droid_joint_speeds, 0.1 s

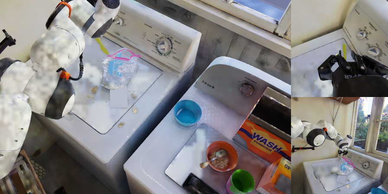R joints 21 54 22 -63 17 136 119, 664 556 125, 3 60 -80, 99 -14 -7, 46. Camera 293 -334 934, 33 43 -84, 80 -60 0

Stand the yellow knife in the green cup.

[0.10, 0.34, -0.04, 0.28, -0.01, 0.05, -0.04, 0.47]
